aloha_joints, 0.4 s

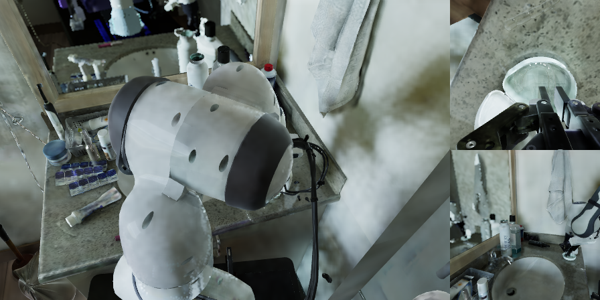R joints -27 -1 -7 -154 -13 164 24, 380 -256 26, 12 -15 -98, 73 68 -1, 13. Camera -196 -47 853, 66 -8 -75, -11 -99 1
[-0.475, -0.024, -0.130, -2.691, -0.235, 2.854, 0.414, 0.15]

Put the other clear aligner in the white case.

[-0.465, -0.062, -0.152, -2.401, -0.030, 2.349, 0.086, 0.16]
